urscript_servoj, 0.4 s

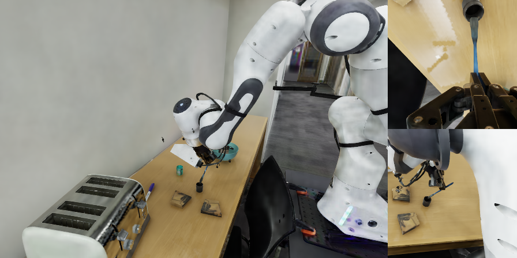R joints 48 31 -41 -127 -14 138 130, 509 -35 143, -11 -50 -86, 94 -33 8, 7. Camera 240 706 607, 39 -85 -37, -90 -43 2
servoj([0.8378, 0.5387, -0.7136, -2.2191, -0.2510, 2.4025, 2.2732])
rq_move(236)

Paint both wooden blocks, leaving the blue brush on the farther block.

servoj([0.7681, 0.6531, -0.6408, -2.0867, -0.1943, 2.3167, 2.2255])
rq_move(254)
